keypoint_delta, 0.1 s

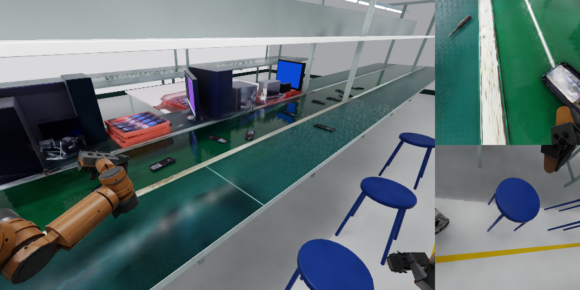R 555 571 358, 1 83 56, -100 0 2, 150, tips -94 -46 167, -184 -207 116, -161 -231 111, -38 -91 42, -19 -109 35. L -504 568 739, -11 98 -16, -95 -6 30, 77, tips -95 68 154, -122 148 153, -97 167 151, -37 91 43, -18 109 35. Base. Camera 600, 0 47 89, 100 1 0

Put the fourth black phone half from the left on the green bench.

R500500500t500500500i500500500m500500501r500500500l500500500 L500503500503501499495501502t500500500i499501500m499501500r500500500l500500500 B500500500
